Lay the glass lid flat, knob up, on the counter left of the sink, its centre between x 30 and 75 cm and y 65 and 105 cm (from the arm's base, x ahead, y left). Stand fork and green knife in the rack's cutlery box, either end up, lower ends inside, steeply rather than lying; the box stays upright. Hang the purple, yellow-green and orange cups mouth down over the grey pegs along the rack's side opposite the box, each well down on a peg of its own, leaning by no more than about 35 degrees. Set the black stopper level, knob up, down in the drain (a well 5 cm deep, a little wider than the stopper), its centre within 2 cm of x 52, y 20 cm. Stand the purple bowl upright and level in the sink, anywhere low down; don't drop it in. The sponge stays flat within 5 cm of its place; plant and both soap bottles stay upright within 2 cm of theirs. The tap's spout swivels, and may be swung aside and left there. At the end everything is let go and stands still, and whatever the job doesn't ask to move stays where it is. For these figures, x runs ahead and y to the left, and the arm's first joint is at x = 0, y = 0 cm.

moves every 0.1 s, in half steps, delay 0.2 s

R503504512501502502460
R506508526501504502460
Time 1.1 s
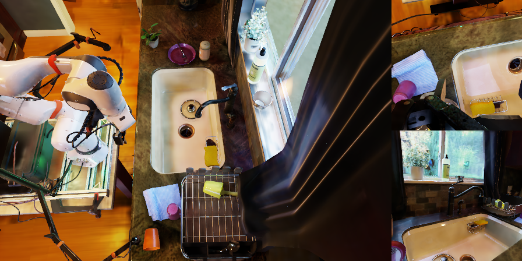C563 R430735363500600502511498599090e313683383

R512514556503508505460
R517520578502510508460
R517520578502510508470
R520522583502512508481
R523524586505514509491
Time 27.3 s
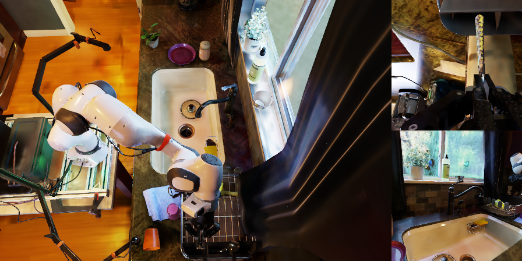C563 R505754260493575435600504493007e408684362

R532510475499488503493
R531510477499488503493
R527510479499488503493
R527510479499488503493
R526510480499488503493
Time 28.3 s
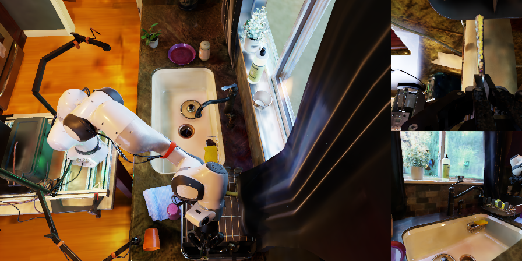C563 R508754253492573432600504492007e413689359

R519512501502488503493
R516510500503490501493
R512508500503492501493
R507504500
R504502502
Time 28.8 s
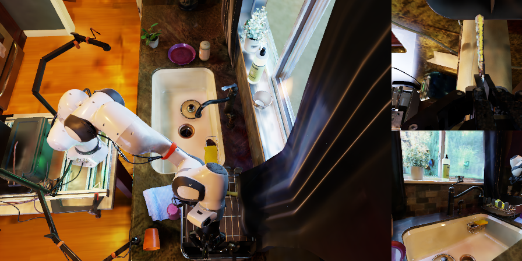C563 R510755252494573432600506497007e413690359

R502500503
R500500504
hold
hold
hold
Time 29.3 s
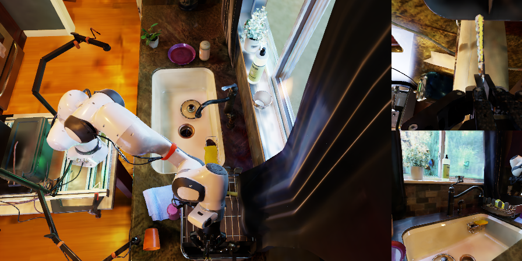C563 R511755252495573432600506499007e413690358

hold
R498510501
R498520501
R499542498
R499562498
R499576498
R496580498
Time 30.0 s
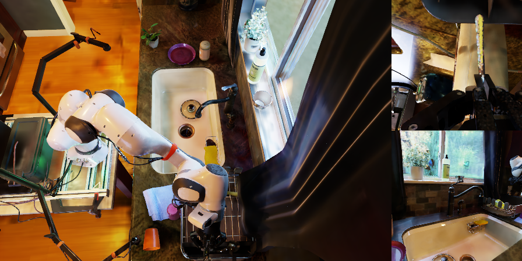C563 R511758252495574432600506499007e414691358

R496576498
R495570499496504498493
R494546497496504498493
R494540497494504497493
R494534497494502497493
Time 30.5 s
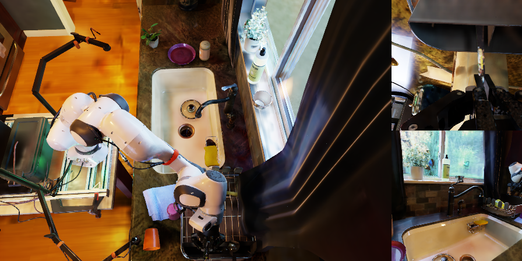C563 R512772252495575434600507500007e417694357

R493534495494502497493
R491526496495502499493
R491522496493502500493
R492518498493502500493
R494518497493502500493
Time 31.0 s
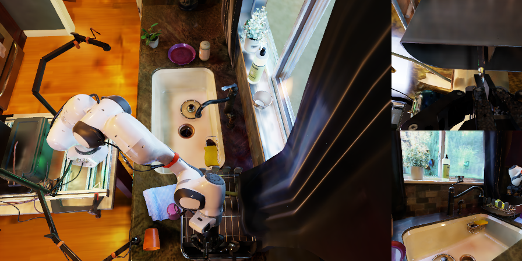C563 R512779252495575434600506499007e419696356

R494518497495502499493
R494516497495502499493
R492514498495502499493
R492514498493504500493
R492510498493504500493
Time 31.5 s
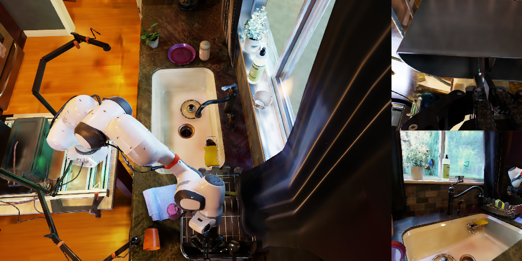C563 R512782252495575434600506500007e419697356

R494506497493502500493
R494502497493502500493
R494498497493502500493
R494498497495502499493
R494498497495502499493
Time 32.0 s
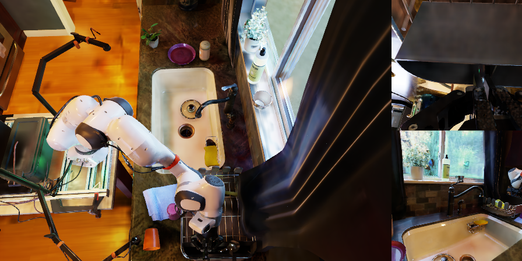C563 R512784252495575434600506499007e420697356

R495498499495502499493
R495500503
R498500504
R499500505
R499498503
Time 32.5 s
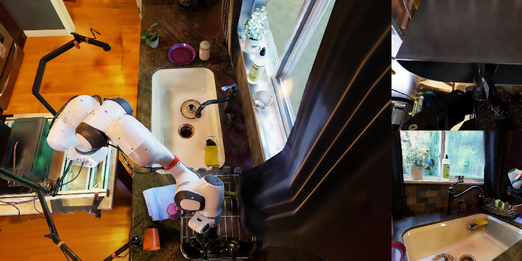C563 R511784252495573432600505498007e420697356

R498496501
R497496499
hold
hold
hold
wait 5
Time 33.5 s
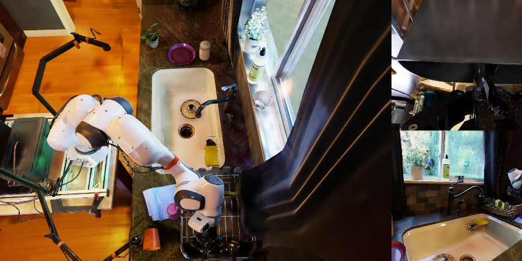C563 R511784252495573432600505498007e420697356

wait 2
R501500502500500500540
R501500502500500500540
R501500502500500500540
R501500502500500500540
R501494506500500500540
R502488511500500500538
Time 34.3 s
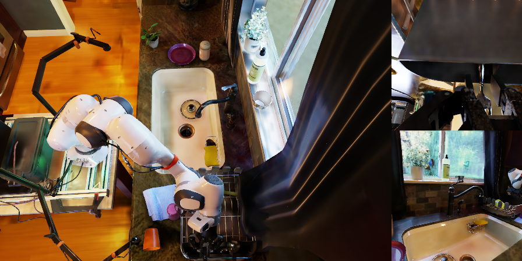C563 R511784252495573432600505498034e420697357

R501470522500500500528
R501454534501500502518
R498444548503498501509
R492438558505496501500
R485450569512488500500
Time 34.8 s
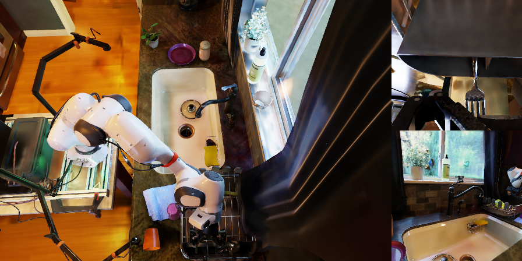C563 R513780255497573432600503499077e418695358

R477464576516480500500
R471486582524470498500
R472502583531464494500
R471512586536460491500
R470514584538458490500
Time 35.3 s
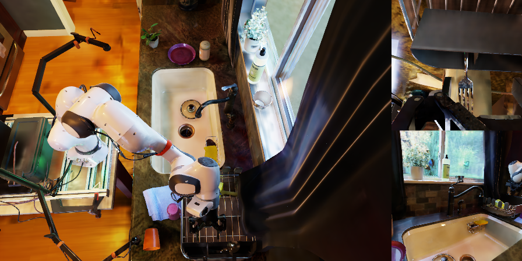C563 R513772267506577437599501511077e410686362

R469512583538458490500
R472510583536458491500
R474508582536458491500
R476508581537460492500
R476506579535460493500
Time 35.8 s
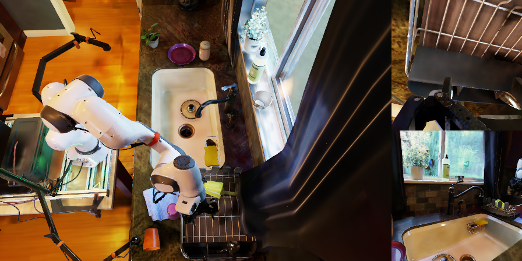C563 R510774285527589464592488538077e397677363

R479506575535462493500
R479508572533462493500
R479510572531464494500
R480512569528464493500
R483512566523464491500
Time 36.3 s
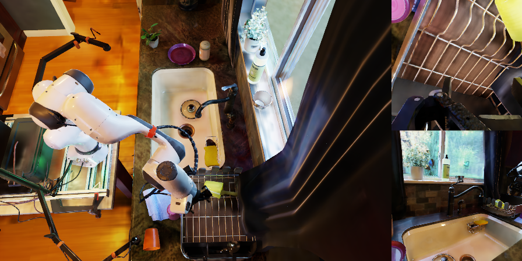C563 R507776300536593489580475554077e391674364

R484514560518466487500
R487514556514466485500
R488518551509466479500
R491516544502468476500
R495510526500478479500
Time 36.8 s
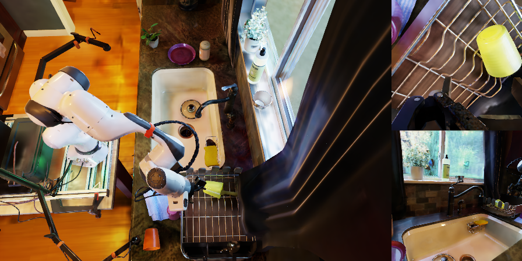C563 R505780313543590508564464568077e388673366

R497510515496482477500
R502508511494482474500
R502508508493484472500
R501508506492486475500
R502506503494488478500
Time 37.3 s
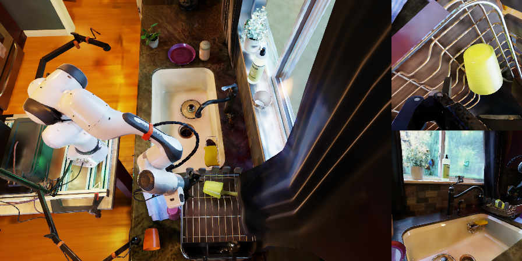C563 R504784320552584515547457577077e386672367

R505504501492488479500
R506500499493490481500
R507500496493492481500
R509500495496492481500
R508496491496496486500
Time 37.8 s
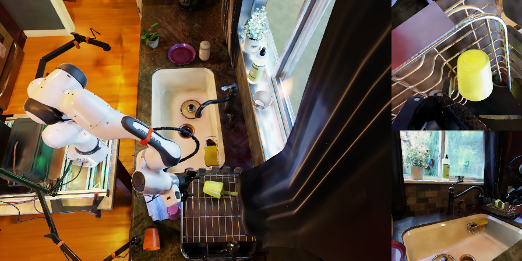C563 R503787324560578517533456583077e386672368

R509494488499500491500
R511492487500502493500
R512490488501502495500
R512490488501502495500
R511490487501502495500
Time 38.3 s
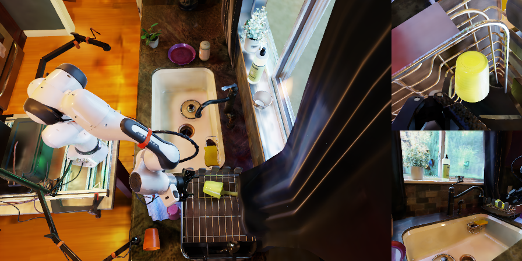C563 R502788324563576518528456585077e386672368

R512490488501502495500
R513492490
R510494494
R508498498
R505502501
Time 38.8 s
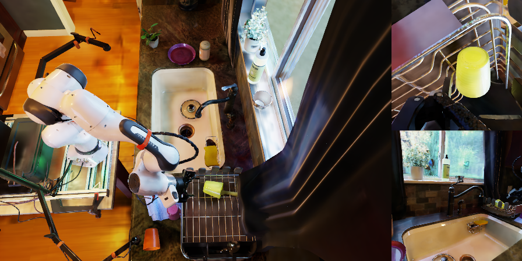C563 R503787323565574517528456585077e386672367

R504504502
R503506501
R503506501
R502504499
hold
hold
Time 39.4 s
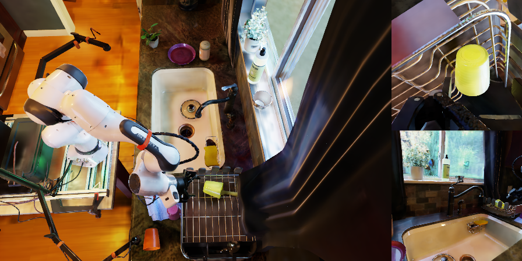C563 R504787323565574518528455585077e386672367

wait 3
R501504502
R504506502
R512516505
R520526507
R531538510
R538546510
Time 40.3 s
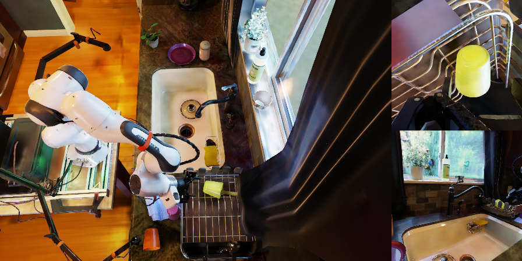C563 R505788323565574518528455585077e388673366

R543552510
R545554506
R534542503495502503500
R533538501495504503500
R530534499494504501500
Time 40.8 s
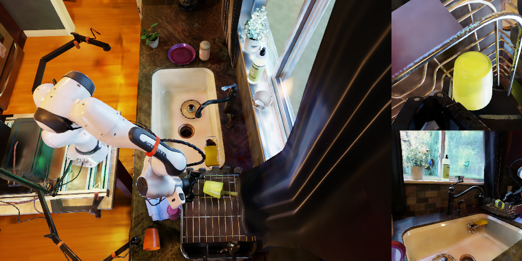C563 R510795325565573521526453584077e394676362

R528532500494504501500
R521526500494504501500
R519524501495504503500
R518520499495504503500
R517520502492504502500
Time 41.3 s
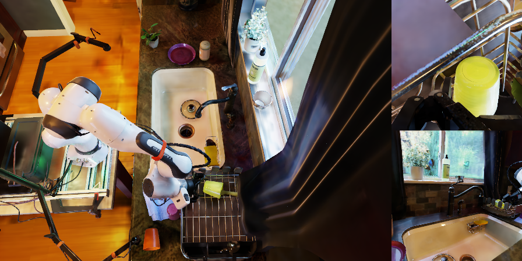C563 R514800326565573521526452584077e398679359

R517522502492504502500
R513520502493504504500
R512518500495504503500
R512518500495504503500
R509514499495504503500
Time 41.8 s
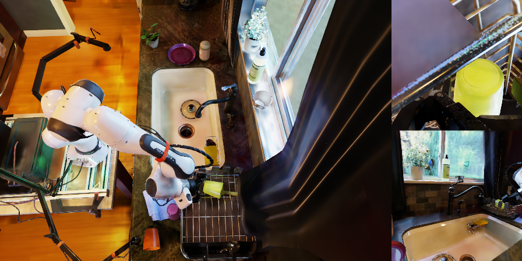C563 R517802327565573521526452584077e401681358

R506512499493504504500
R504508500493504504500
R502506499493504504500
R502506499493504504500
R502506499493504504500
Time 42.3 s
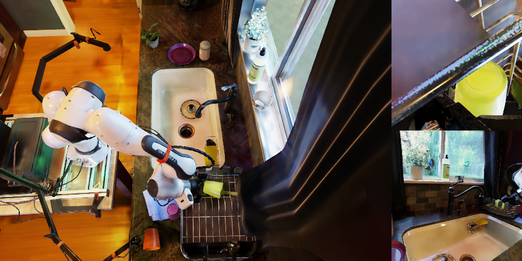C563 R518803327566572521526452584077e402682357

R501506502495502503500
R501504502
hold
R498502497
hold
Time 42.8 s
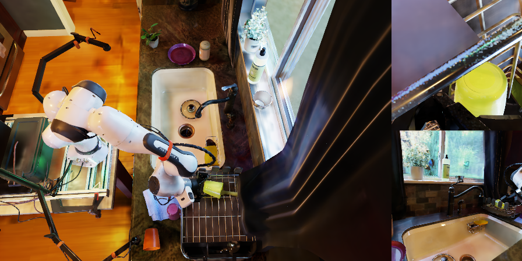C563 R518804327565574519527455585077e403682358

hold
hold
hold
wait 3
R501498502502500499460
R501498502502500499460
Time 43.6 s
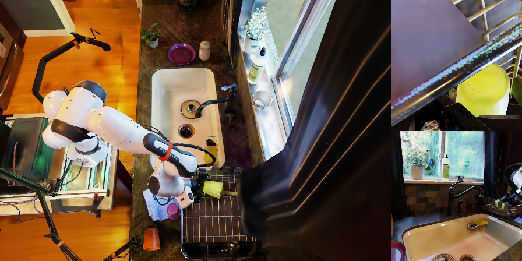C563 R518804326565574518528455585077e403682358

R501498502502500499460
R501500502500500500460
R501500502500500500460
R501500502500500500460
R501500502500500500460
